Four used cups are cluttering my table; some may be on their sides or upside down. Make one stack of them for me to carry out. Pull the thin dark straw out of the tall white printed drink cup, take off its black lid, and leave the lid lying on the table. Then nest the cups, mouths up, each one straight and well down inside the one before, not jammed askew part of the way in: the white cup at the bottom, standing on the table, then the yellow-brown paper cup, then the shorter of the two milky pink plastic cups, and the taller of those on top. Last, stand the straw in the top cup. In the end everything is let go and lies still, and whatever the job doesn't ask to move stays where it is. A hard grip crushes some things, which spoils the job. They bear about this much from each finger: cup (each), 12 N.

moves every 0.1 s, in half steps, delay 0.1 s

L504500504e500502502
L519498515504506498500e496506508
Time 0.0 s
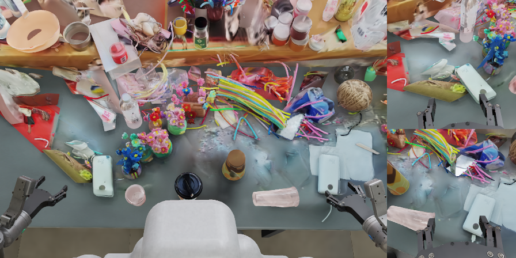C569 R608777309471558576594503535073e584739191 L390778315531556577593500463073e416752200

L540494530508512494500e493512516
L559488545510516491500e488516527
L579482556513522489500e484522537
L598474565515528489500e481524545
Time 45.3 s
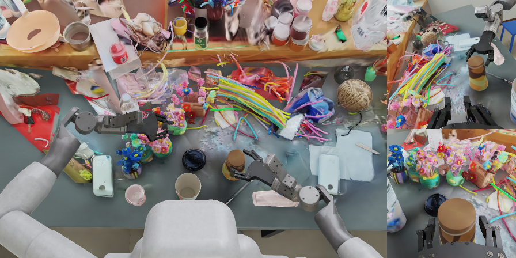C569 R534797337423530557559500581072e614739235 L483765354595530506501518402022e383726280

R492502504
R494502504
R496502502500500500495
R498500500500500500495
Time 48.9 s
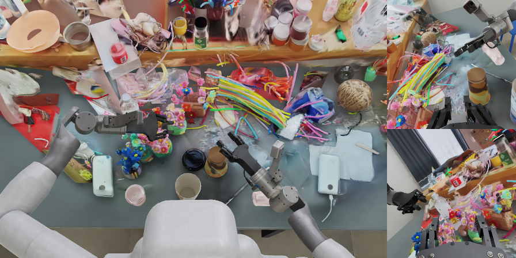C569 R521770350436485575557556560059e604752235 L483765354595530506501518402022e383726280

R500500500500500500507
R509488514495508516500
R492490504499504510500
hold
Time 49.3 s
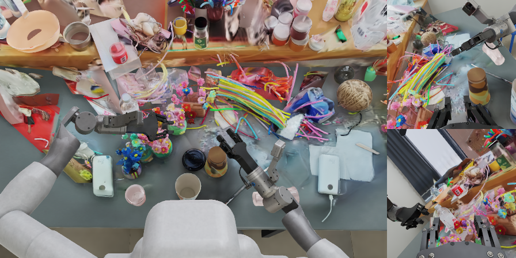C569 R521768351439482577555561557056e601754235 L483765354595530506501518402022e383726280

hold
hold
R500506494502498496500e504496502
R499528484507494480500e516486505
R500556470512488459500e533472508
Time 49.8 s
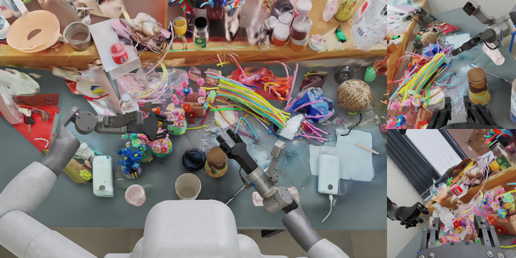C569 R521769350438483576557558559056e602753235 L483765354595530506501518402022e383726280

R510576459515484445500e545458513
R521586449518480437500e549450513
R531588444520478437500e547446513
R537582448519478445500e541450514
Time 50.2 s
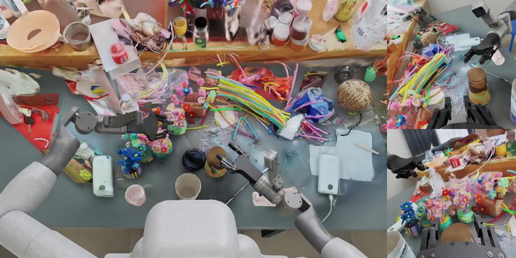C569 R523785340425502566565524572056e610745237 L483765354595530506501518402022e383726280

R536566456514480457500e531458512
R526540472507488474500e518472507
R513516489503496490500e508488504
R504504498
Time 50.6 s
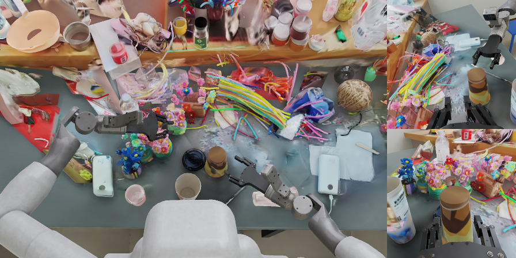C569 R528796333421517558559501580056e616738239 L483765354595530506501518402022e383726280

hold
hold
hold
R500500502500500498517
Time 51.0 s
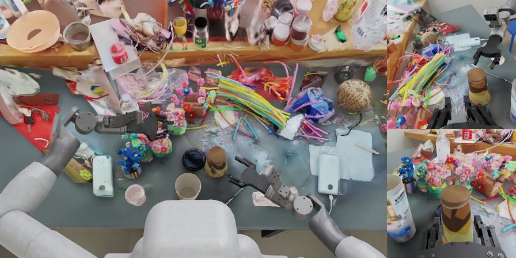C569 R528796332420517558559501581056e616738239 L483765354595530506501518402022e383726280

R496502504500500500517
R494500504500498500511
R492500502
R494500504
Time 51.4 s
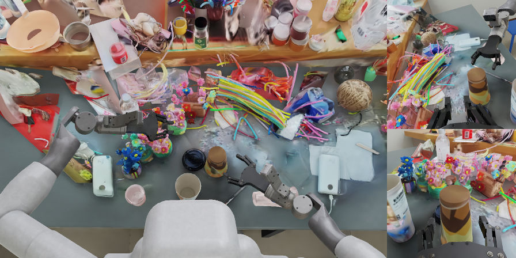C569 R528796333420517558559500581072e616738240 L483765354595530506501518402022e383726280

R492502502
R488502507
R483504511
R479504513
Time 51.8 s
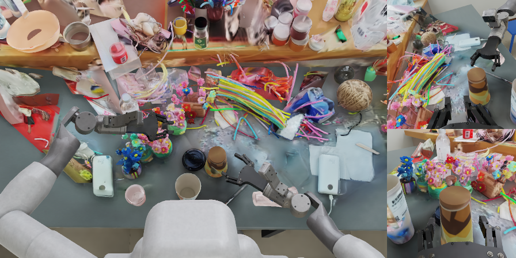C569 R526797334420518558559500581072e615740241 L483765354595530506501518402022e383726280

R479504513
R481504515
R481502515
R481502515
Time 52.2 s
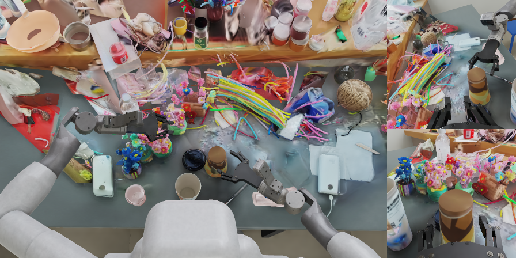C569 R522797337420518558559500581072e612743242 L483765354595530506501518402022e383726280

R481504515
R481504515
R481504513
R485502511
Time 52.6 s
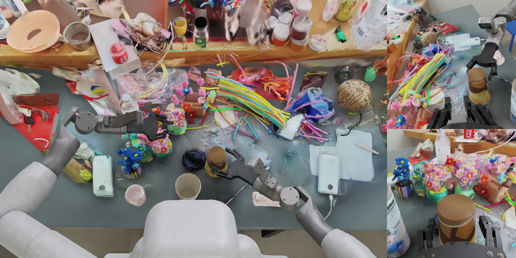C569 R519798340420518558559500581072e610746244 L483765354595530506501518402022e383726280

R490502507
R492502506
R492502506
R494500504500502500495
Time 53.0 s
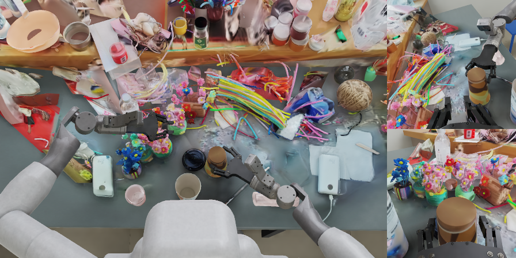C569 R517799341420517558559500581072e609748245 L483765354595530506501518402022e383726280

R496500500500502500495
R496500498500500500494
R498502496500498500494
R498502498498500500495
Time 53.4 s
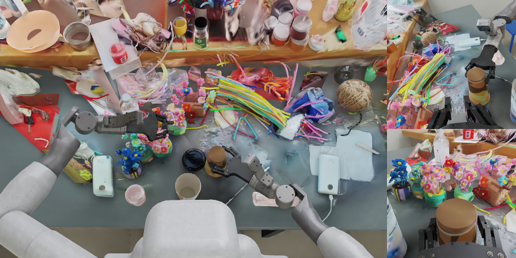C569 R517798342421517558559500581066e608748245 L483765354595530506501518402022e383726280

hold
hold
hold
R500502498500500500495
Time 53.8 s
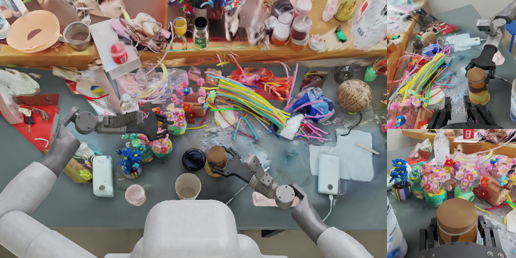C569 R516798342421518558559500581065e608748245 L483765354595530506501518402022e383726280

R500502498500500500507
hold
hold
hold
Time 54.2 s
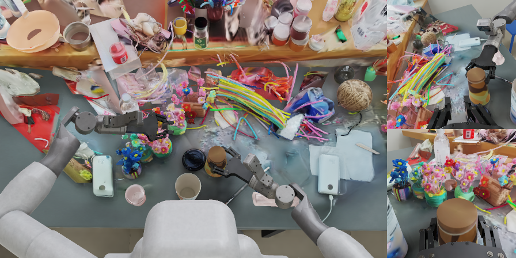C569 R516798342421517558559500581065e608748245 L483765354595530506501518402022e383726280

R500492500
R500484500
R500474502
R502466504
R502464502
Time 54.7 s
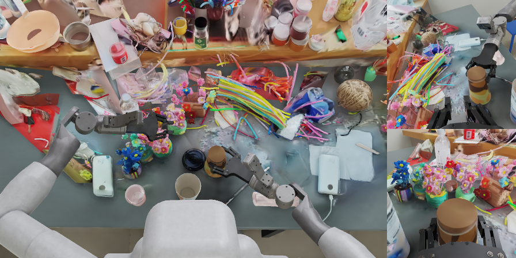C569 R516796341421518558559501581065e610747245 L483765354595530506501518402022e383726280

R502464502
R500464504
R500464504
R502464502
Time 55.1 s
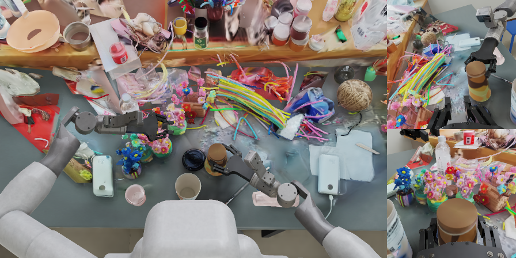C569 R516790341421518558559501581065e612744244 L483765354595530506501518402022e383726280

R502464502
R502476504
R500488504
R500494502
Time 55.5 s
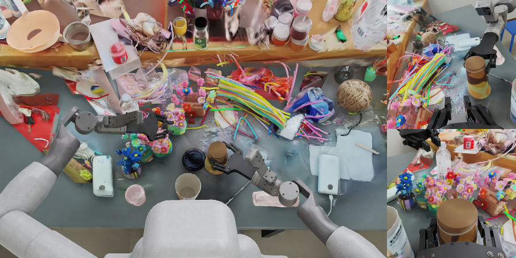C569 R516785341421518558559501581065e614742244 L483765354595530506501518402022e383726280

R500494502
R500494502
R502494502
R502494502
R500496502
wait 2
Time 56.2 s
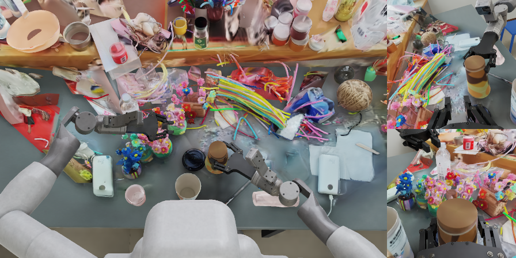C569 R516785341421518558559500581065e614742244 L483765354595530506501518402022e383726280

R496488506500502506500e498504502
R487462517501508520500e492512502
R476428533502518536500e482522505
R472402544499526550500e474532507
R481384551494532562500e469538510
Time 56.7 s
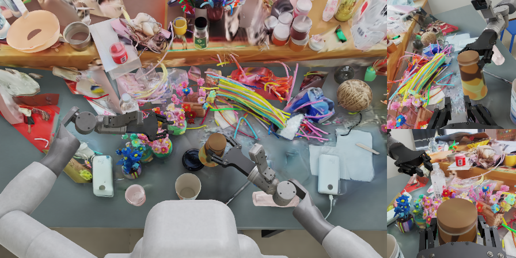C569 R514774347425503566566512574065e611745245 L483765354595530506501518402022e383726280

R497384556488536571500e461542512
R511398557482538577500e455544517
R523426553472540580500e451544519
R525460545464536578500e449542519
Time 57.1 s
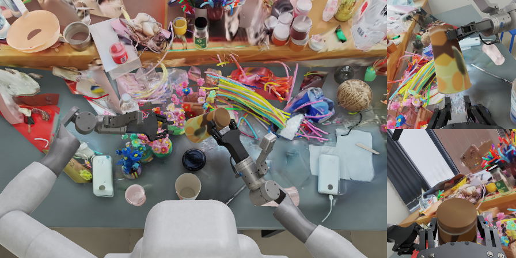C569 R517753360454479586566556549065e603753247 L483765354595530506501518402022e383726280

R516490531460530572500e449538519
R503516520458524565500e449534517
R488530507457518559500e453528517
R478534497461512548500e461522516
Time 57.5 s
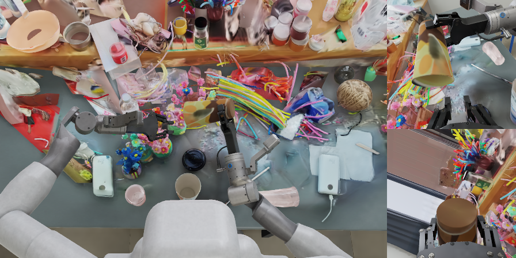C569 R521754366484493598534593512065e594760250 L483765354595530506501518402022e383726280

R473526491472506534500e471516512
R480514493483502519500e480510507
R488504497494500506500e492504504
R496498500
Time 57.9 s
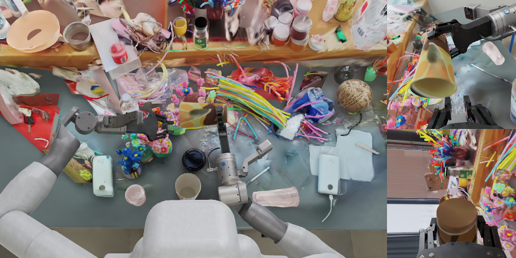C569 R518759365489509599514599493065e588763252 L483765354595530506501518402022e383726280

hold
hold
hold
L508500500499498488500
L514502499499494476500
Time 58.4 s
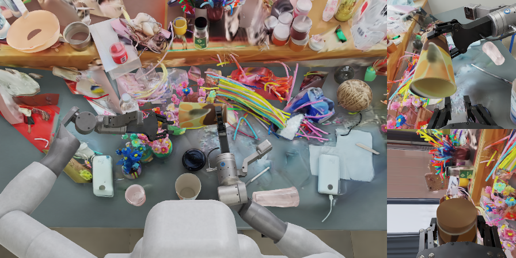C569 R517759365489509599514599493065e588763252 L483764354596528506501518402022e384727280

L516510499498494472500
L516510497499494474500
L510506499497496486500
L508504500
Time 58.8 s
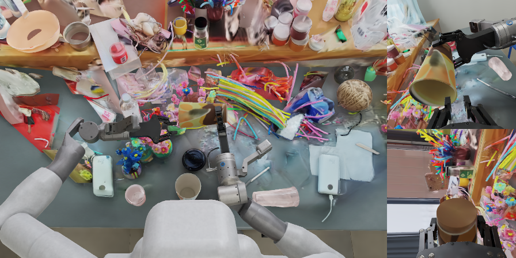C569 R517759365489508599514599493065e588763252 L486765354599511510508516402022e385732279

L512498503
L514498503
L514498501
L510496501
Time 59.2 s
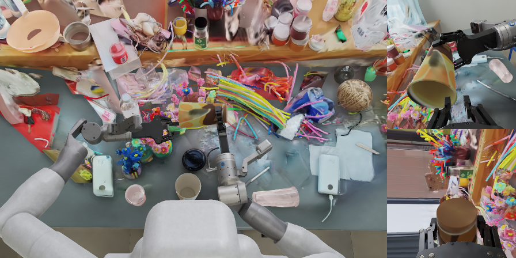C569 R517759365489508599514599493065e588763253 L488766354599511510509515402022e386733279

L510496499
L510498501
L512498501
L512498501
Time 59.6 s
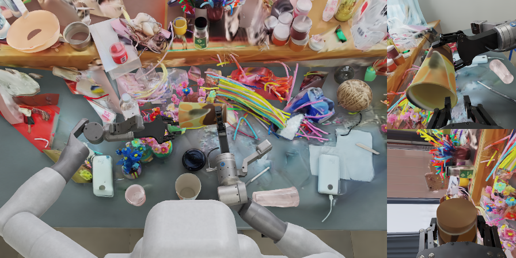C569 R517759365489508599514599493065e588763253 L489766354599511510508515402022e387733280

L512498501
L512496501
L508496500
L508496500
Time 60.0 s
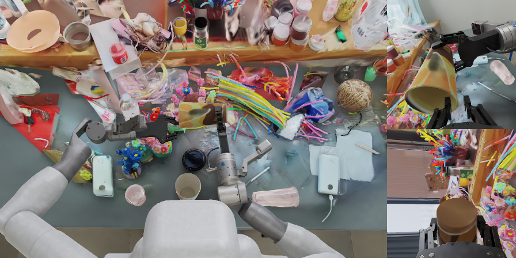C569 R517759365489508599514599493065e588763253 L491766355599511510509515402022e387733280

L510498499
L510498499
L510498499
L510498501
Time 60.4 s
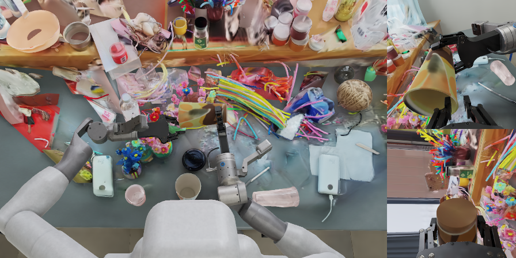C569 R517759365489508599514599493065e588763253 L492766355599511510509515402022e387734281

L508496502
L504496502502500500485
L502498500502500500485
L502498500500500498491
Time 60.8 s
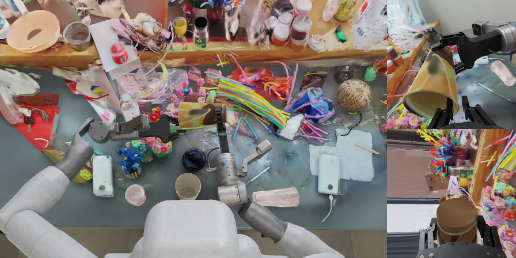C569 R517759365489508599514599493065e588763253 L493766355599511510509516402011e388734281

hold
hold
hold
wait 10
R498500498500500500514
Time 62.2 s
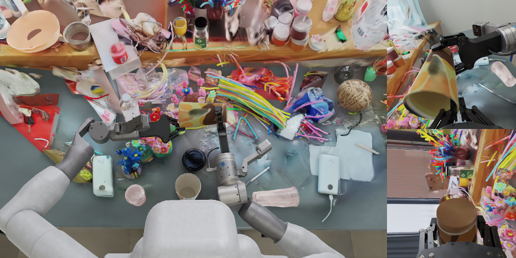C569 R517759365489508599514599493065e588763253 L493765355599510510509516402005e388734281

R498500498500500500508
R500500500498500502506
hold
hold
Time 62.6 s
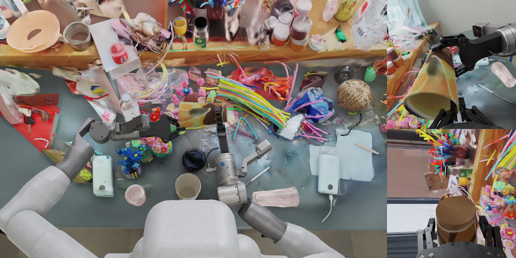C569 R517759365488509599513599493072e588763252 L493765355599510510509516402005e388734281

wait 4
R501500490
R503498482
R501502484
R501502484
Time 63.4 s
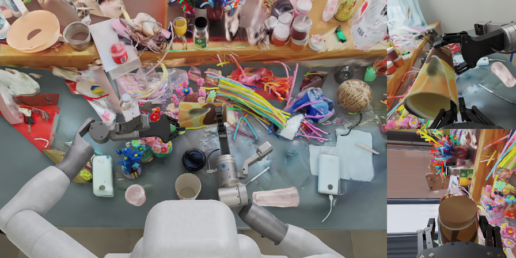C569 R517758363489509599513599493072e589763251 L493765355599510510509516402005e388734281

R501502482
R501502484
R501502486
R501500486
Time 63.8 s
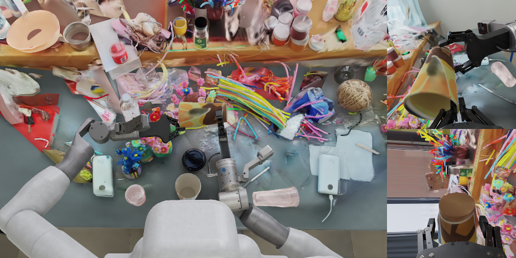C569 R518758360489509599513599493072e590762250 L493765355599510510509516402005e388734281

R501502486
R501502486e497502482
R501502488e497504480
R501502490
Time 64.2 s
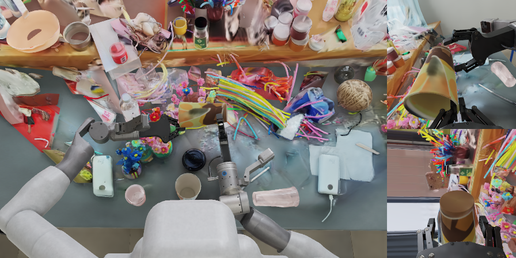C569 R518758358488509599513599493072e590762247 L493765355599510510509516402005e388734281

R500500492
R500500492
R501502490
R501502490
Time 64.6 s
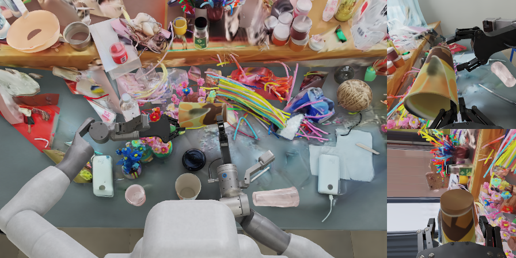C569 R518758356489509599513599493072e590762246 L493765355599510510509516402005e388734281

R499502490
R499500490
R501502490
R502502492e497502484
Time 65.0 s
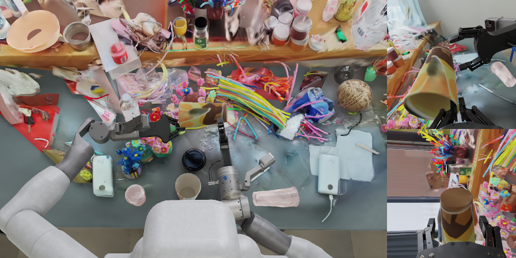C569 R518758354489509599513599493072e591762244 L493765355599510510509516402005e388734281

R499502490e495502482
R502500492
R500498496
hold
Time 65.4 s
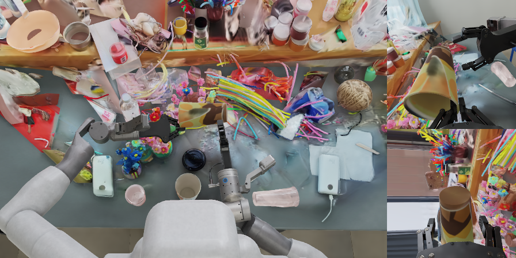C569 R519758353488509599513599492072e591762242 L493765355599510510509516402005e388734281

hold
hold
R508498502504502496500e504498496
R526490505511504489500e509494489
R553482511521506479500e519488479
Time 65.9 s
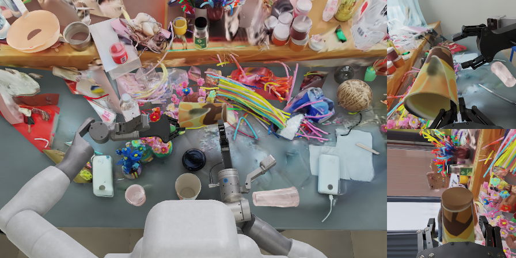C569 R520757353489507599515599495072e591762241 L493765355599510510509516402005e388734281

R571474512528508466500e528480470
R580470505533508454500e534474462
R578466496539504444500e540466456
R567470486542498433500e545458453
